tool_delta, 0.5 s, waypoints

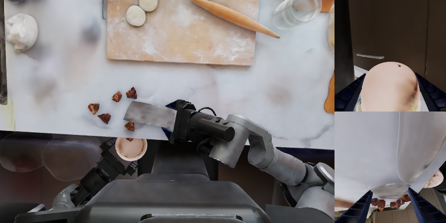R -31 831 -139, -53 84 5, -17 -5 -98, 72. L -167 937 -260, 66 31 68, -72 0 69, 98. Camera 849, -3 99 -14, 100 3 0

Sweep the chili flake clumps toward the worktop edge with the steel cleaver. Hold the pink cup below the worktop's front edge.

R499508501497500496460 L499500500500500500459
